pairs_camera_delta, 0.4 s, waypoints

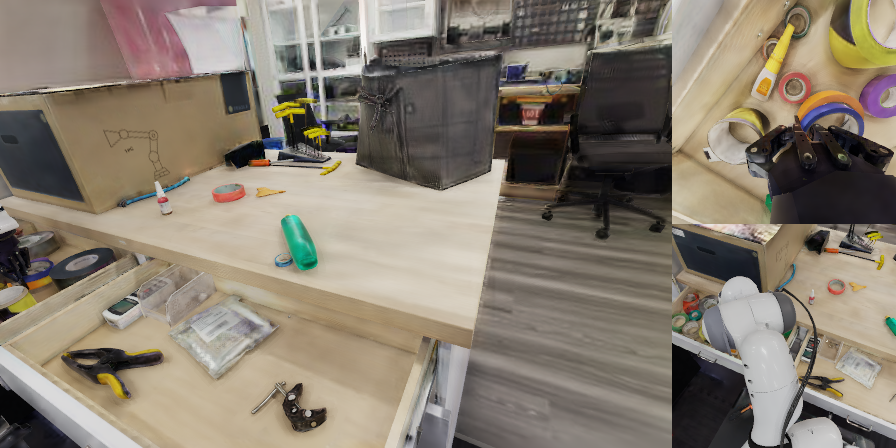R -832 163 864, 8 89 44, -30 -40 87, 16. Camera 333, -9 -89 -45

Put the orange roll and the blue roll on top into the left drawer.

position x=-2 y=+3 z=+7 rotation rx=+0.5 ry=+0.0 rz=-0.3 grip=-15
